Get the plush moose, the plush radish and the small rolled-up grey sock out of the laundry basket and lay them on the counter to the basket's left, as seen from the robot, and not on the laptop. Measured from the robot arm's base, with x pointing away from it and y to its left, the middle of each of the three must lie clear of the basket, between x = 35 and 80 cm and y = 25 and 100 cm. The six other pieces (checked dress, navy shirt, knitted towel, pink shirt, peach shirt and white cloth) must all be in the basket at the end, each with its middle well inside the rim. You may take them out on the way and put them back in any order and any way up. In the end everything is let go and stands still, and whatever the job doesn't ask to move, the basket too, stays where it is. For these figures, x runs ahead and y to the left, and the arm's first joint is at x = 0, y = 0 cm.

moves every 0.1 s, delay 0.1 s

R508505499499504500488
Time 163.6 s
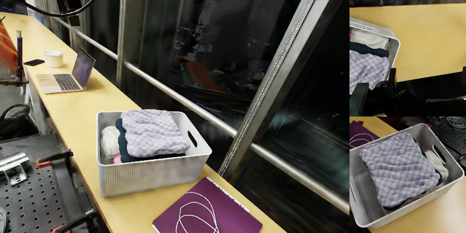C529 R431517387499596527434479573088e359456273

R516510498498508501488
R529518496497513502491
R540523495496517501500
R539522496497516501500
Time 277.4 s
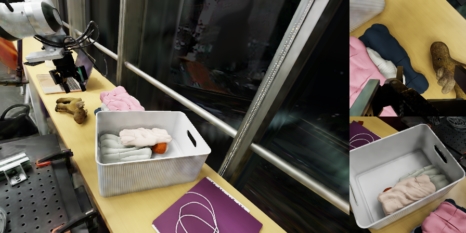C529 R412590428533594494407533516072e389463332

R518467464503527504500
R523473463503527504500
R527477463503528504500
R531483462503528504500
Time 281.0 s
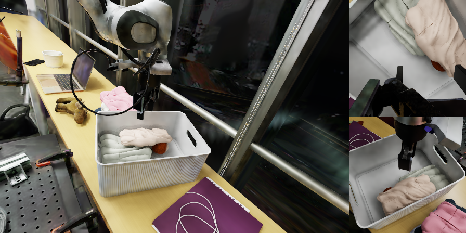C529 R491582391502600498535501594072e409463320

R506510510502506503500
R506510510502506503500
R504509508501504503500
R502508507501503503500
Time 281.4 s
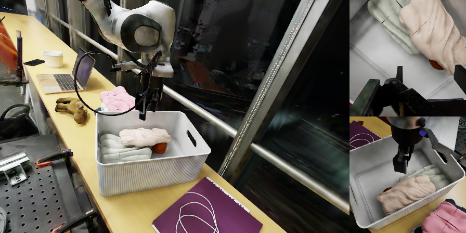C529 R493583392502600499539500592072e411464322

R500507505501502503500
R499506505501502503500
R498505504501502503500
R498505504
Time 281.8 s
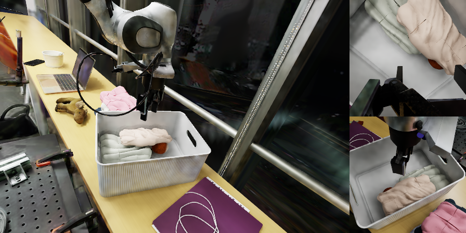C529 R493584393502600500540499592072e412465323

R498505503
R498504502
R498502501
R498500500
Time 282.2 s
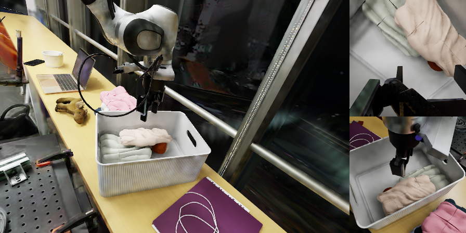C529 R494585393500600501542499591072e412465323

R498498500
R497498499
R498498499
R498499499
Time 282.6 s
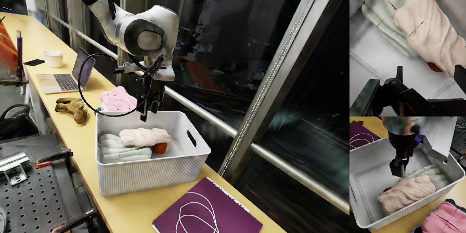C529 R493585394500600500541500591072e413466323

R499499499
R499499499
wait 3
R497509501
R495520503
R493535505
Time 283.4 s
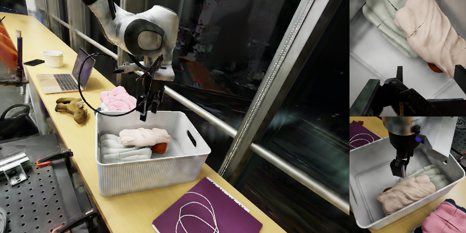C529 R493586394499600500541500591072e413466324

R493547508
R494551510
R496554509
R498551508
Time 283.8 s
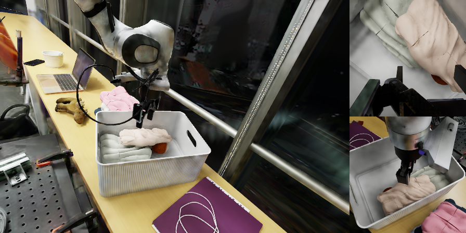C529 R490598395497600499540502592072e416470328

R499545507501501497500
R500539506501501497500
R501532505501501497500
R501523505501501497500
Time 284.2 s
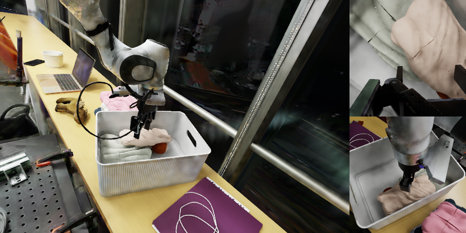C529 R489610396497600499540502592072e419474332

R502519505501501497500
R502516506501501497500
R503516506501501497500
R503513506501501497500
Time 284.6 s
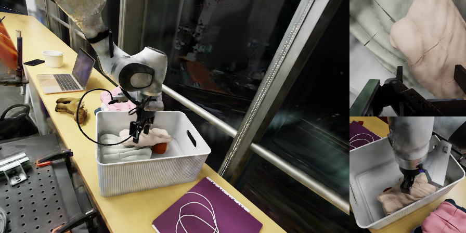C529 R489614396498600499540502592072e421476333

R503513506502501497500
R503513506502501497500
R503514506
R503515505
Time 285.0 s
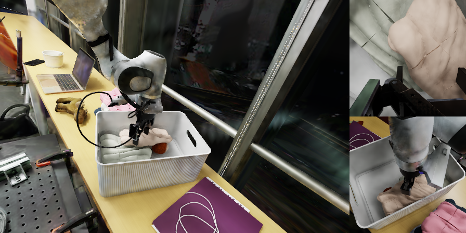C529 R489616396498600499540502592072e421478334

R503513505
R503510505
R503507505
R503505506
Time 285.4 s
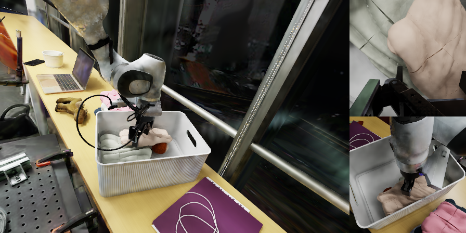C529 R488619396498600499540502592072e422479335

R503504506
R502504504
R501504503
R501502501
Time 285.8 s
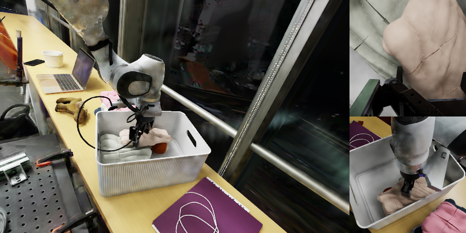C529 R489619397500600501540500592072e422479336

hold
R502499498
R502499498
R501499499
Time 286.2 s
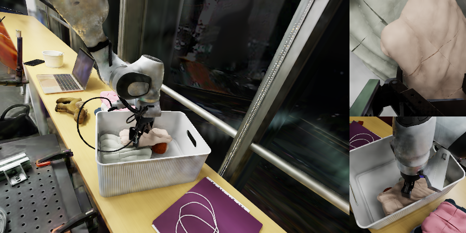C529 R489620397500600501540499591072e422479336

hold
hold
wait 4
R500500499499500501460
R500500499499500501460
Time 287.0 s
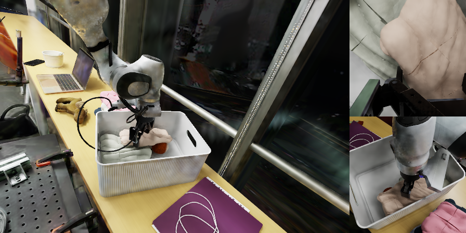C529 R489620397500600501541499591068e422479336

R500500499499500501460
R499500499499500501460
R499500499499500501460
R499500499500500501461
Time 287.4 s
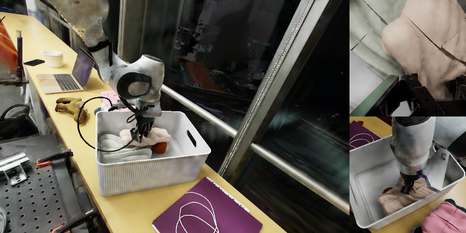C529 R490620397500600500541500591039e422479336

R499500499500500500461
R499500499500500500461
hold
hold
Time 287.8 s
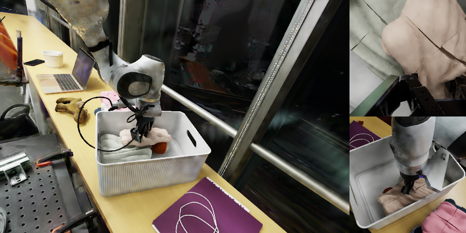C529 R490620397500600500541500591038e422479336

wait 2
R499491499
R499482499
R499468499
R499455499
R500437497
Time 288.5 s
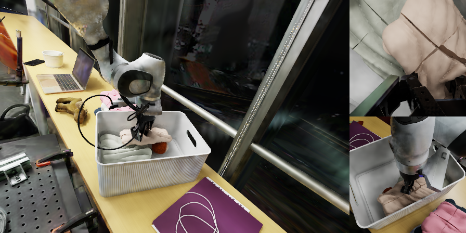C529 R490616398500600500541500591038e420477334

R501424495
R500439494
R499459494
R498480494
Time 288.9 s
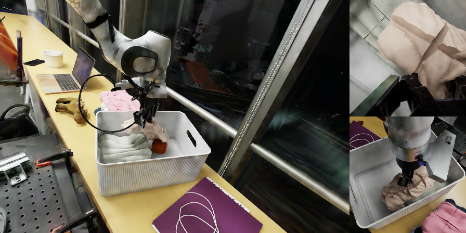C529 R491598398499600501542499591038e416471330

R497495494
R498500495
R499499497
R501496500
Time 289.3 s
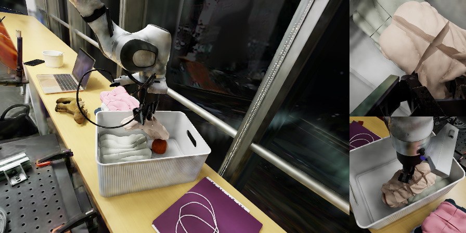C529 R490598396499600499541501591038e415469328

R502495501
R502496501
R501498501
hold
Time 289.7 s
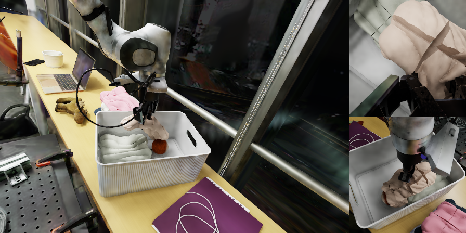C529 R490596396500600500541500591038e415469328

hold
R501501501
hold
hold
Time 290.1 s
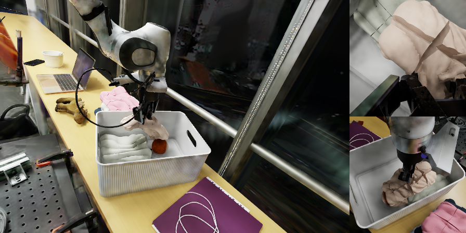C529 R490596396500600500541500591038e414469328

hold
R510495491497502499490
R520489482494503498490
R528483474492504497490
R532485470491505497490
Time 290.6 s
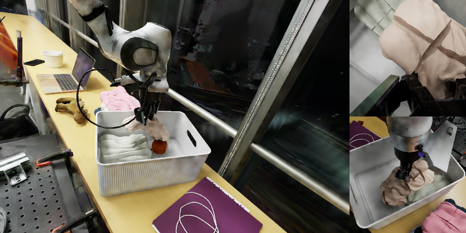C529 R494595392503600497543502590038e415469327

R534488468490506497490
R534493467489506498490
R525497477491504499490
R526502478491504499490
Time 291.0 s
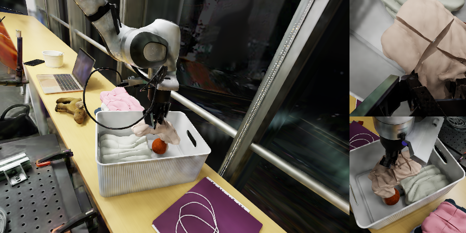C529 R504591381507599489548507588038e416469326

R529507477490505498490
R534509472489506498490
R528509480491504499490
R522521485493503500490
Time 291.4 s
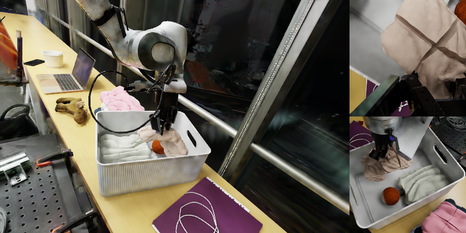C529 R511592373510598481552511584038e418470327

R515533489494502500490
R513544488495501501490
R510551491497500500490
R508552494
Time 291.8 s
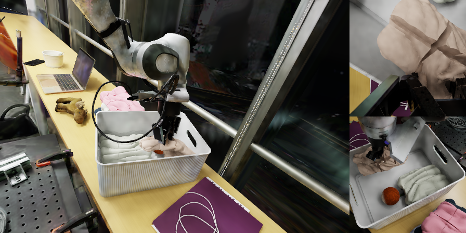C529 R513601369509597477554515583038e421474330

R505547495
R504534497
R502528498
R502523498
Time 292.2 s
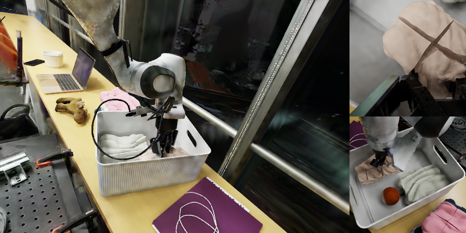C529 R513612368510597476554515583038e424479334

R501522498
R500520498
R500519498
R500518499
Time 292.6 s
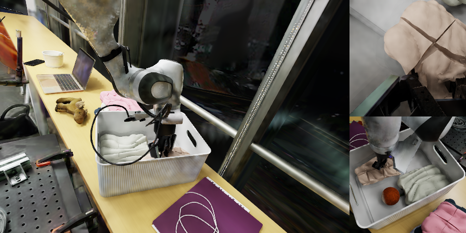C529 R512616367510597476554515583038e425480335

R500517499
R500517499
R500517500
R500516500
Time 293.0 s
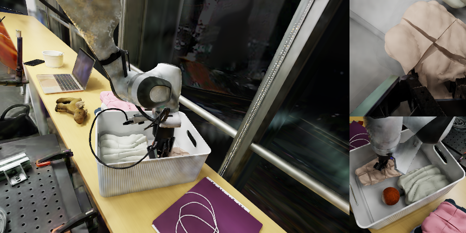C529 R512618367510597476554515583038e425481335

R500514500
R501511501
R501509501
R501508501
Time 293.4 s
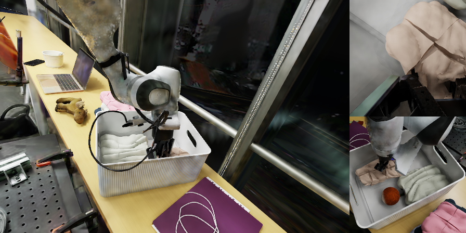C529 R512620366510597476554515583038e426482336

R501508501
R501508501
R502506502
R502504502
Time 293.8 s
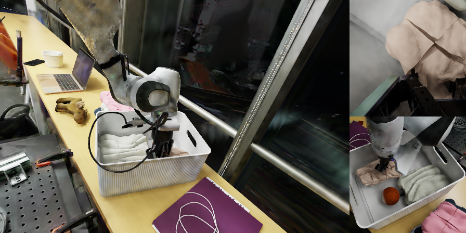C529 R511621366510596476553515583038e426483336

R503501502
R502500502
R501499502
hold
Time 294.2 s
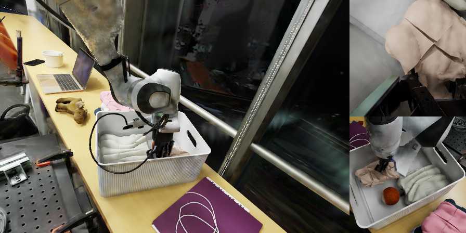C529 R512622367510597476554515583038e427483336

hold
hold
hold
hold
R499499499499500501534
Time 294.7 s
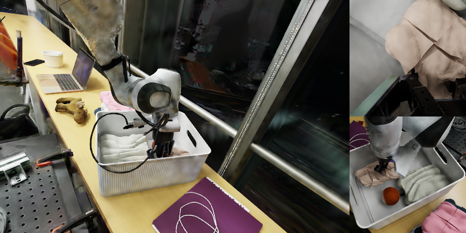C529 R512622367510597476554515583038e427484336

R499499499499500501534
R499498500499500501534
R499498500499500501526
R498491502500500501516
